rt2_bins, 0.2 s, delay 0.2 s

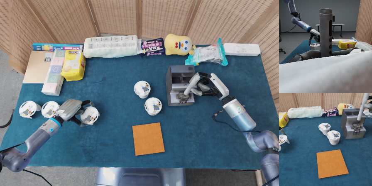R 491 -166 223, -10 99 3, 99 10 -2, 19, tips 1 99 118, -11 118 144, -13 82 82, -29 80 72, -47 77 73. L 359 283 83, -8 -65 -76, 99 -11 -1, 85, tips -2 73 143, 11 149 154, 20 77 85, 31 83 75, 48 83 70. Camera 215 17 829, 35 5 -94, 9 -100 -1

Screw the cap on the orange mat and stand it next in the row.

0 128 126 125 128 128 128 255 128 128 128 128 128 128 128 128 128 128 128 128 128 128 128 135 152 128 128 128 128 102 128 128 128 128 128 128 128 128 128 128 128 128 128 128 128
